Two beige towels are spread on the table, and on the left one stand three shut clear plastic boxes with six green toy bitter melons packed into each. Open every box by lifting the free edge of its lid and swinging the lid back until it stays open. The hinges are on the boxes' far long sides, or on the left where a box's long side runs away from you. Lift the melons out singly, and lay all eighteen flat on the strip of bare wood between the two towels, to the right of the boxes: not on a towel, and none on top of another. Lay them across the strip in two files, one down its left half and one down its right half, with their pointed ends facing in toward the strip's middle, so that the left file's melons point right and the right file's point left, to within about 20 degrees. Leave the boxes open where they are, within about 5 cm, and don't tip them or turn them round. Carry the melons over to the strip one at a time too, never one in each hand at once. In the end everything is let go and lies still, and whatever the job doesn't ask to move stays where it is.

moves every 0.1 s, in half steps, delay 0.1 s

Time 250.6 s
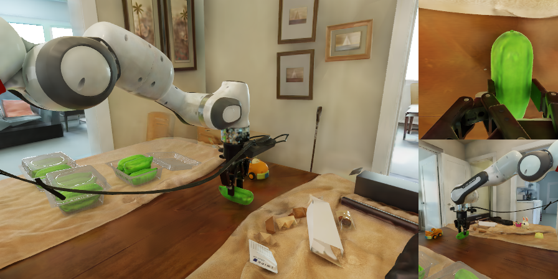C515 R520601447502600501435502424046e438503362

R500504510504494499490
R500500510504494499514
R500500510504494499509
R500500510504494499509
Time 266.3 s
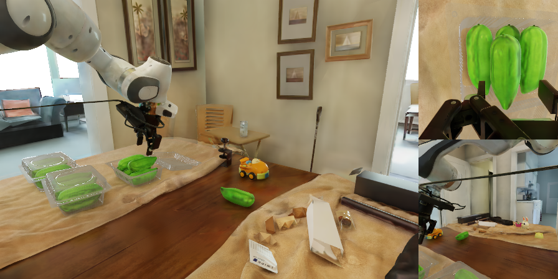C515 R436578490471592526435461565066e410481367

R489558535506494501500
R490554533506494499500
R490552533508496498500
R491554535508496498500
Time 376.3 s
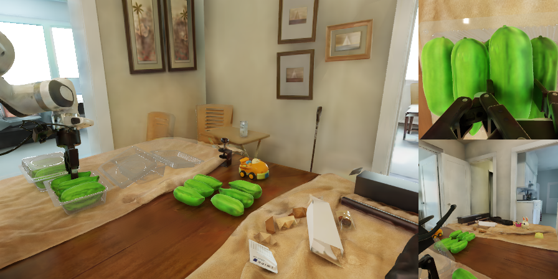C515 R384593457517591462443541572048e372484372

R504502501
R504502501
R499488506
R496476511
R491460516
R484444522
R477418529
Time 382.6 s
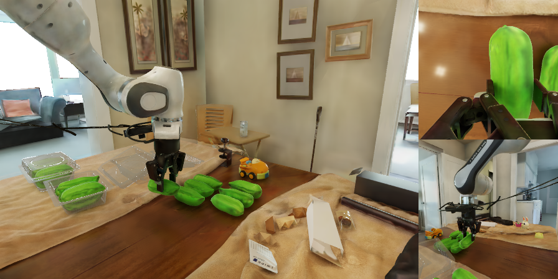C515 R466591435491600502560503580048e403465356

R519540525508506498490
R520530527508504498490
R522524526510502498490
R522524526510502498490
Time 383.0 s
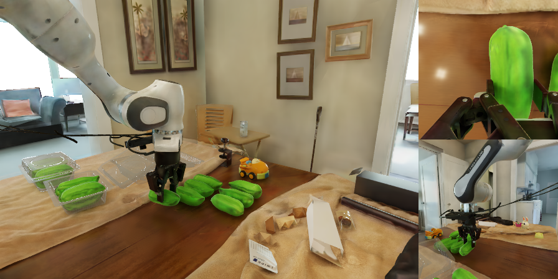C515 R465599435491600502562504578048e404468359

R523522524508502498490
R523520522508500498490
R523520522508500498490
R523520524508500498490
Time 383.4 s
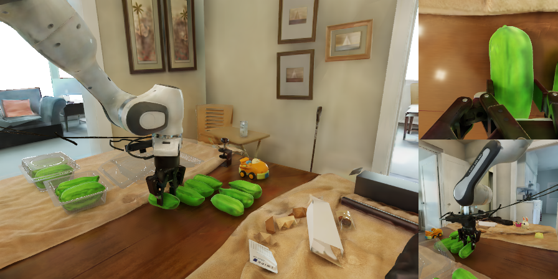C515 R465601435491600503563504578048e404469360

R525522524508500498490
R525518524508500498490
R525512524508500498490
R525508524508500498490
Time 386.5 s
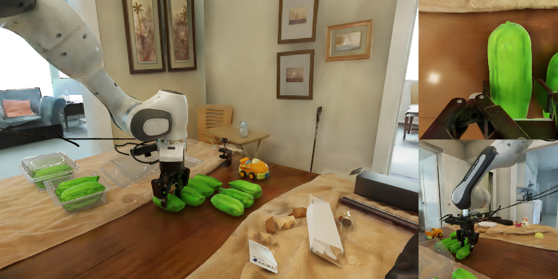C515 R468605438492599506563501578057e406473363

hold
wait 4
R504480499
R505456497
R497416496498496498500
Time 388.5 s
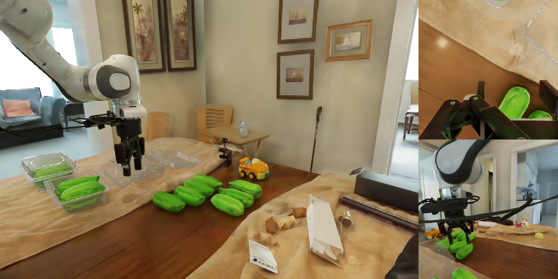C515 R437581444502599487519512597067e391461354

R434482529476458491500
R435486531476458491505
R436490535474456493505
R436494539474456493500
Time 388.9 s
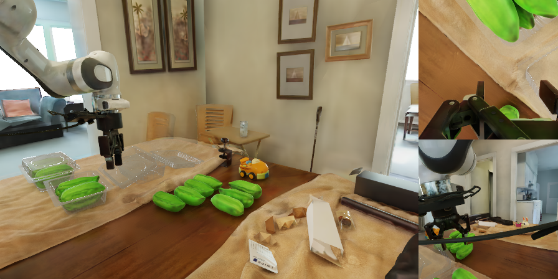C515 R422577446507597478498522598070e387462355

R439496541472456493500
R439496543472458493500
R438496545472458493500
R438496547473458495500
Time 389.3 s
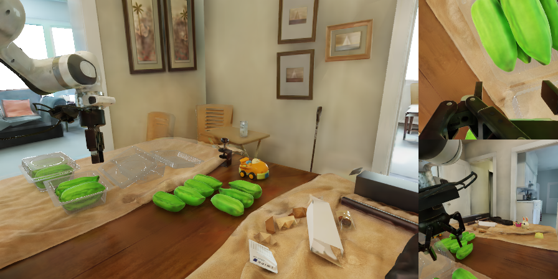C515 R409574449512594469477533591072e383466360

R440498547473460495500
R463502540478470494500
R471506538480474494500
R478506535483478495500
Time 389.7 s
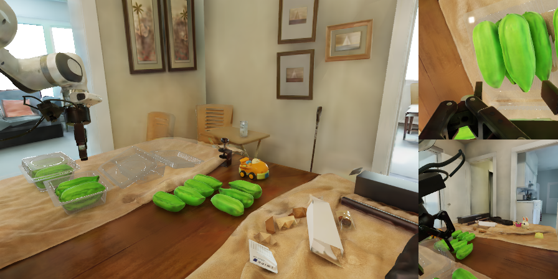C515 R397572453518590461460543581072e379473365

R478504533483478495500
R482504532485480495500
R485506529487484494500
R491508526489486494500
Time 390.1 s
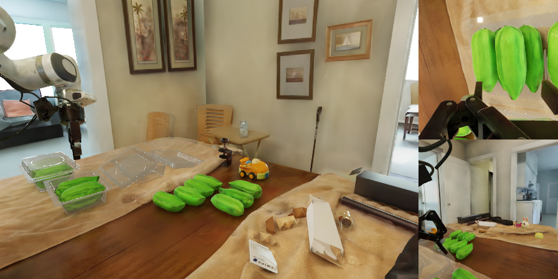C515 R391571455520588457452548574072e377478369

R494508524491488494500
R496508523491490494500
R496508521491490494500
R496508521493490495500
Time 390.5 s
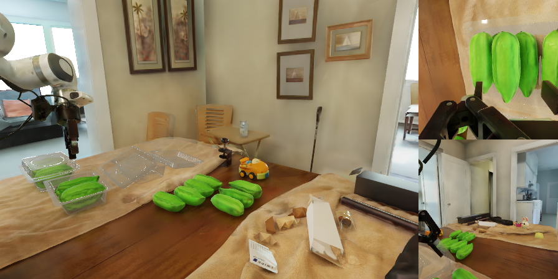C515 R388571456522586454448550569072e376483372

R500510520493492495500
R505512517495494493500
R511512514496496493500
R513514512496496493500
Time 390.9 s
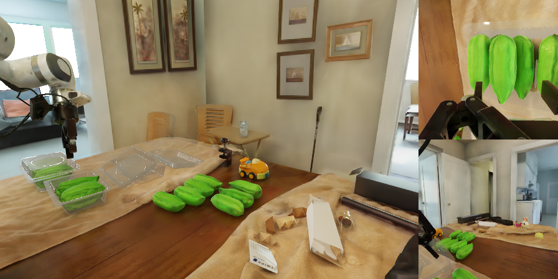C515 R385571457523585453445551566072e375486373

R514512509496498493500
R514510509498498492500
R511510512
R506506511
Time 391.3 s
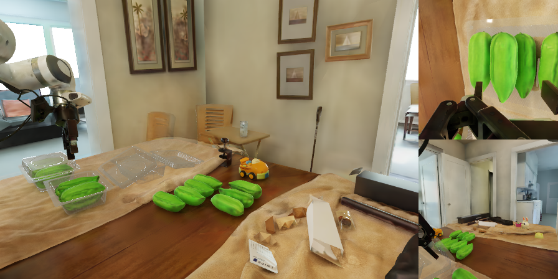C515 R387572457525584452446553565072e375488374

R504500507
R501496504
R500494502
R500496498
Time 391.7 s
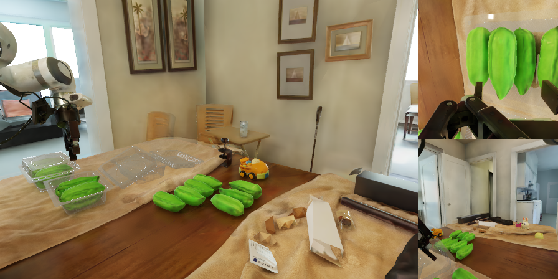C515 R387573459527584452446554565072e375490375

hold
R497500496
R497500496
R497500496
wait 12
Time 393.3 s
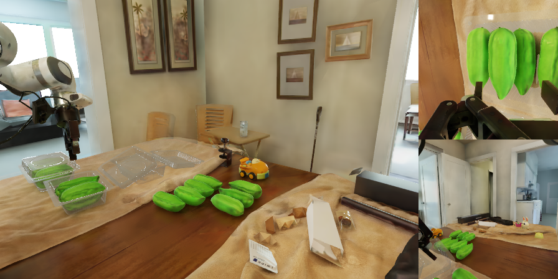C515 R387572459526584452446554565072e375490375

hold
hold
hold
hold
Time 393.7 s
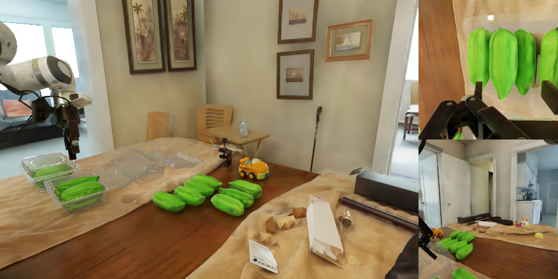C515 R387572458526584452446554565072e375489375

hold
R506518491505500503500
R512534479507500507500
R518550466508500509495
R519556453506500509495
R519558451504500507500
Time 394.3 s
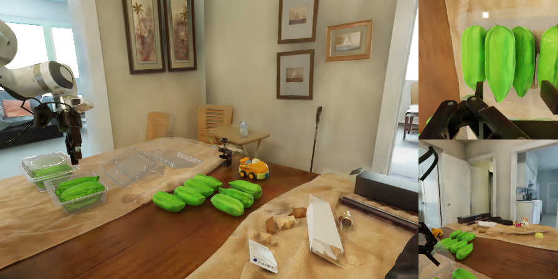C515 R389578457525586455445550567068e375485373

R517556452504500507500
R513548461503500505500
R512540467
R513538471
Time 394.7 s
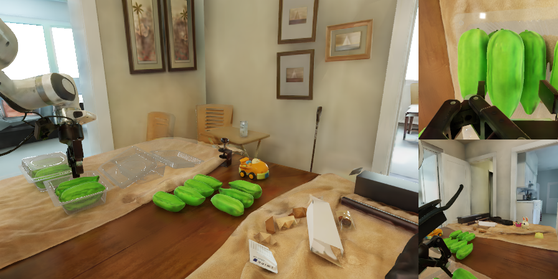C515 R391587451523587457444549567067e376480370

R513542475
R513528483
R511514494
R508502500
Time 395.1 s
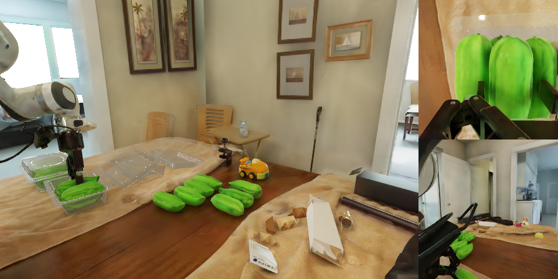C515 R392593447523587457443548567067e376478369

R508504500
R507504503500502500460
R507504505500502500460
R507504503500502500460
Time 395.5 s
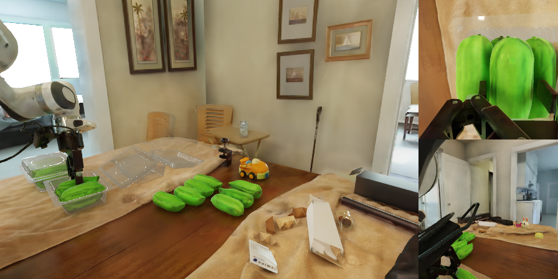C515 R392593447523588457443547567059e377478368

R509504502500502500460
R505502505500502500460
R501502506500500500460
R499502506500500500460
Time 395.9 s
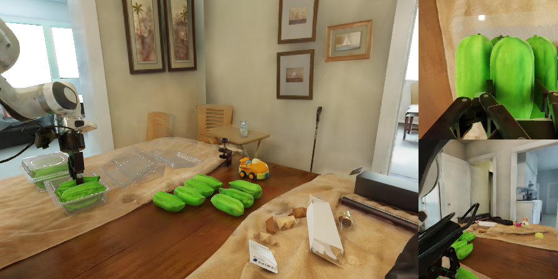C515 R393593446522587457444548568049e377478369

R499502506
R499502506
R499502506
R499502506
R496488511
R491474516
R486458521
R482446520
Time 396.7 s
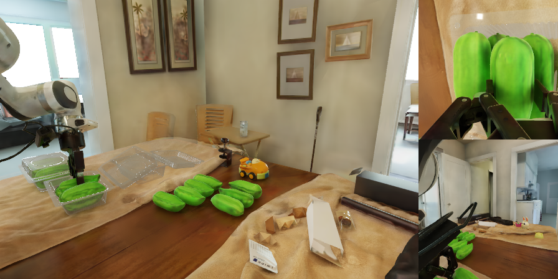C515 R393592448522588458444547568049e377478369

R476424525
R469408531
R476428523
R484454513
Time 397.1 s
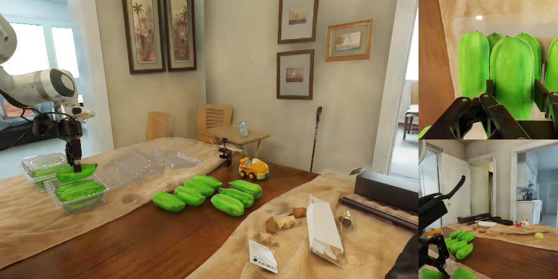C515 R390582452522588458443546568049e377478369

R492482502
R495496495
R497500495
R497498496
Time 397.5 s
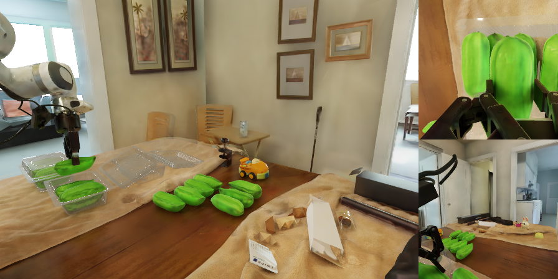C515 R388578454522588457444547568049e377479369

R498496498
R496494499
R498494498
R498496498
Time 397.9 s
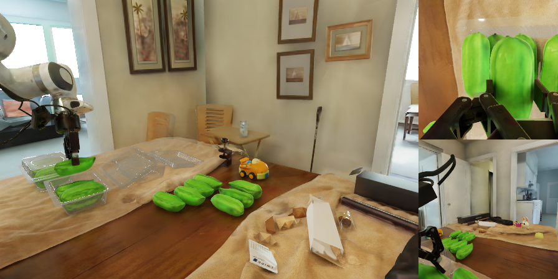C515 R388578454522587457444548567049e376479370

hold
hold
hold
hold
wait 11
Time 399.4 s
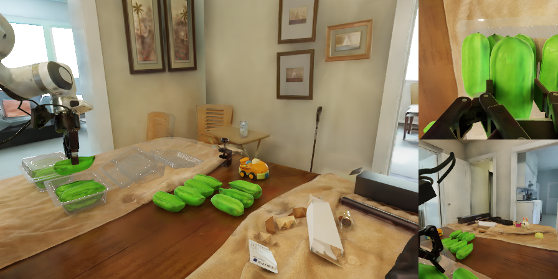C515 R388578454522587457444548568049e376479369

hold
R523500491499490506490
R544500487500482510490
R570498482501470516490
R588498482502462520490
R600496478502458522490
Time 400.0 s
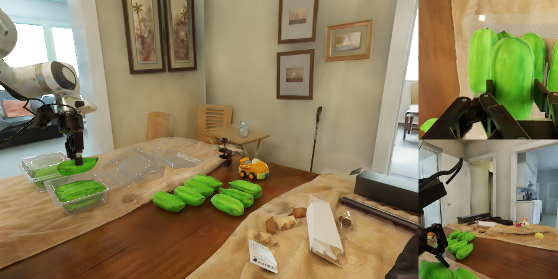C515 R393578452521588457437545563049e378476368

R604496477504454520490
R601496476504452520490
R597496477505450517490
R595496477505450517490
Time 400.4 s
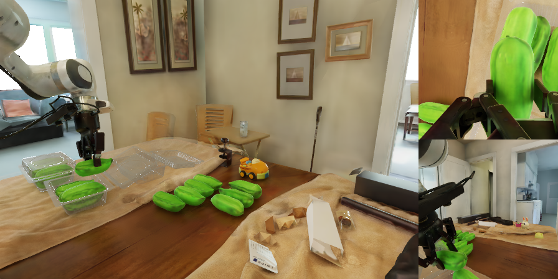C515 R408577448518590461422537550049e385470363

R594496479505450517490
R594496479505450517490
R594496481505448515490
R595496483505448515490
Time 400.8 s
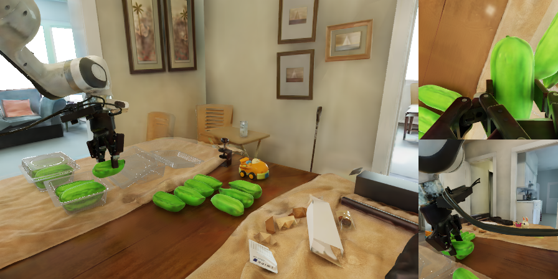C515 R422577443516593465410527533049e391465358

R595498485507448515490
R595498485507448513490
R595500487507448513490
R595500487506448511490
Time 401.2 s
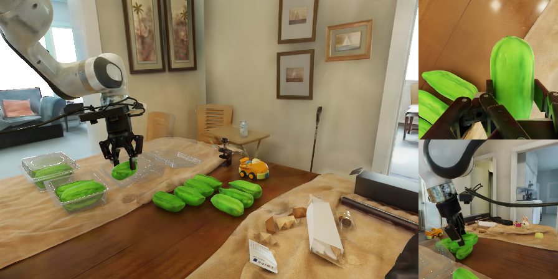C515 R436577439513594470402518513049e396462354

R596500489506448511490
R596502489508448511490
R596502491508446509490
R596504491508446509490
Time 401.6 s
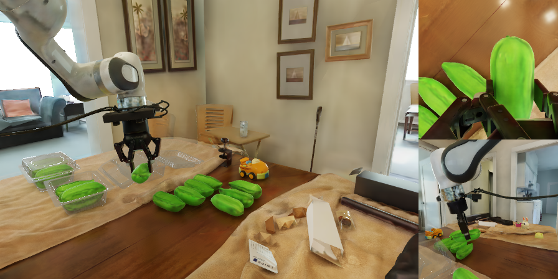C515 R450578435512596475401510491049e402461351

R596504491508446509490
R596504493508448509490
R598504493508448509490
R597504495507448507490
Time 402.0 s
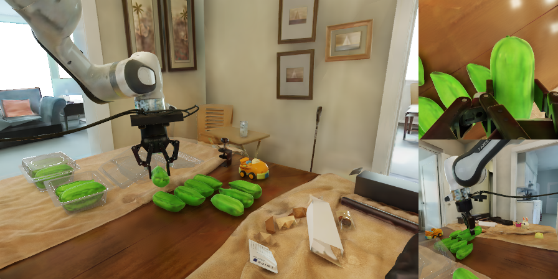C515 R464579431510597479405504469049e407460349

R597506495510448508490
R595510497510448508490
R596516499510448508490
R594526502510450508490
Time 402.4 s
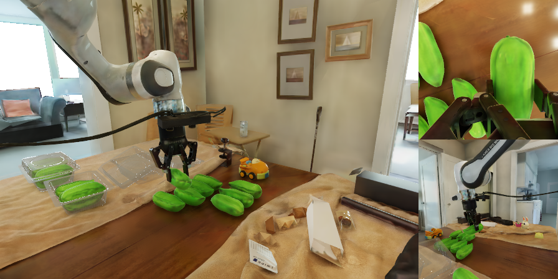C515 R478579426510598484414500449049e413461347

R593536506510452508490
R588554511509456506490
R583568516509460504490
R577576519509464504490
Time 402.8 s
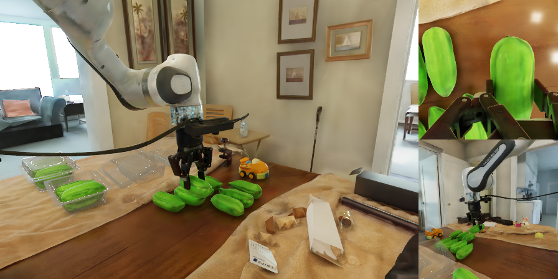C515 R490583421509599488427498432049e418462345

R556558528509474502490
R543556532509482502490
R531554535508486500490
R527552535506488501490
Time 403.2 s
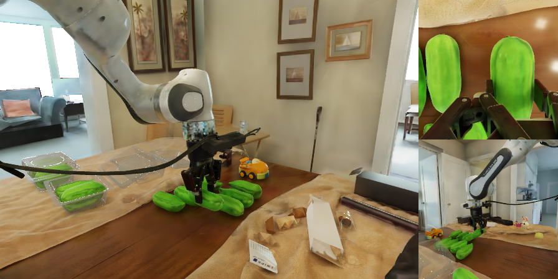C515 R496592419508599490434498425049e424467347

R525540534506490501490
R525538534506492499490
R525534532506494499490
R525532532506494499490
